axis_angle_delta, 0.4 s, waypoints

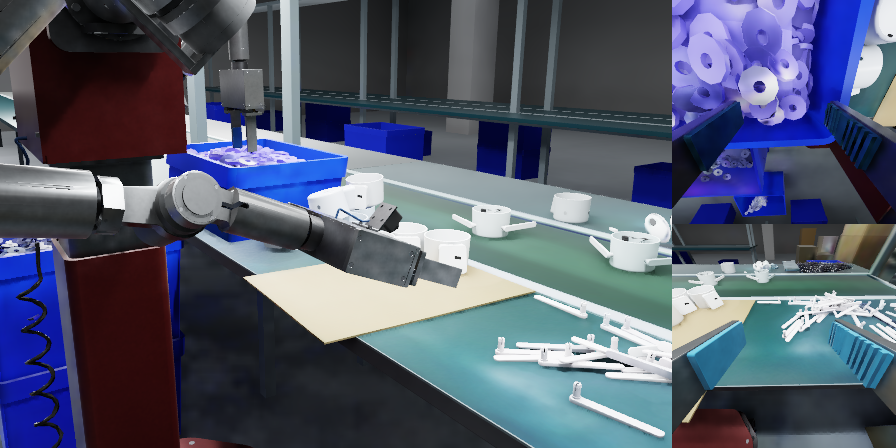R 279 -387 154, 93 0 -38, 0 -100 1, 74. L 389 377 207, 2 -2 -100, -2 -100 2, 74. Camera -183 -924 389, 51 82 -25, 85 -53 0

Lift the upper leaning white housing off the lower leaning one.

right position: 0.0 0.0 0.0; rotation: 0.91 -0.20 -0.35 0.1
left position: 11.5 -10.8 -0.2; rotation: -0.65 -0.59 -0.48 14.7
